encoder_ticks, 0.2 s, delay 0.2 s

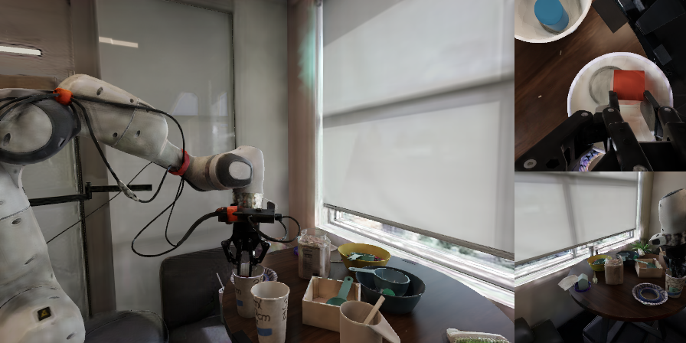R joints 25 -13 -11 -129 -11 106 -37, 427 57 100, -12 -17 -98, -83 56 0, 28. Camera 161 -556 423, 45 89 -7, 89 -45 -1
2327,1900,1920,582,1924,3249,1625,28

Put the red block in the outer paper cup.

2321,1914,1916,597,1924,3248,1644,4
